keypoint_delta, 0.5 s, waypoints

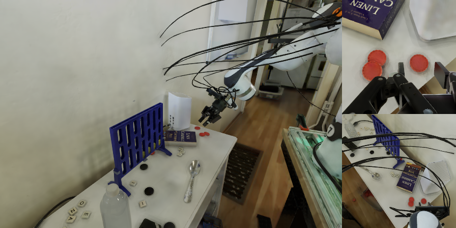R 189 465 903, -67 71 -23, -34 -2 94, 49. Camera 503, 1 42 91, 100 -1 0

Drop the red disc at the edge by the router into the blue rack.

R491507509487482488485485497
